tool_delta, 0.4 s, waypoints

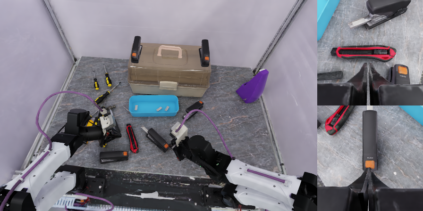R 61 755 300, -66 45 60, 67 0 74, 0. L -161 748 342, 85 42 31, 34 -1 -94, 0. Camera 854, 1 83 55, 100 -1 0

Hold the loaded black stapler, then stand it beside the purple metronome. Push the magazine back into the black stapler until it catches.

R499500501499500500541 L503488516498491492500
